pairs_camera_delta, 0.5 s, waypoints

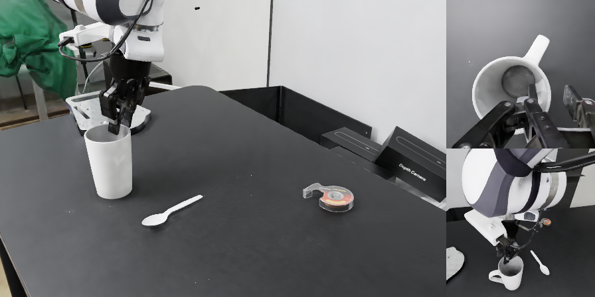R -200 -47 924, -26 83 50, 38 -39 84, 35. Camera 521, 0 -88 -47

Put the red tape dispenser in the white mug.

position x=+46 y=-39 z=-32 rotation rx=-0.6 ry=-0.5 rz=+0.1 grip=-1
